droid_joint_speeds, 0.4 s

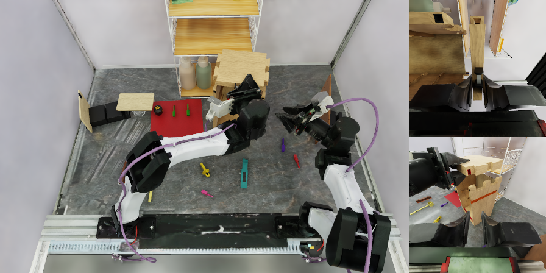R joints -12 58 26 36 -56 3, 312 -219 240, 71 70 6, 70 -71 1, 30. L joints -63 117 93 24 -76 -91, 384 -103 307, 97 23 0, 0 1 100, 20. Camera -189 12 955, 50 2 -87, 0 -100 -3

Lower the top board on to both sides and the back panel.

[0.00, 0.00, 0.00, 0.00, 0.00, 0.00, 0.64, 0.00, 0.02, -0.04, 0.10, 0.00, 0.06, 1.00]
